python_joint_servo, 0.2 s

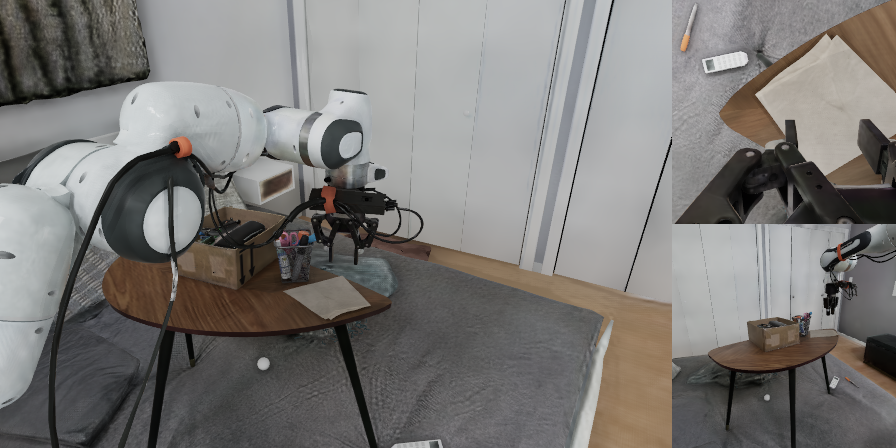R joints -11 35 2 -72 -1 104 -24, 706 -117 120, -2 2 -100, -27 96 3, 50. Camera -92 -462 584, 83 38 -40, 41 -91 -1
arm.servo_j([-0.198, 0.606, 0.038, -1.253, -0.009, 1.812, -0.423])
arm.gripper.move(0.050)

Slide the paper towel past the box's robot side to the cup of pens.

arm.servo_j([-0.211, 0.524, 0.046, -1.321, 0.006, 1.775, -0.441])
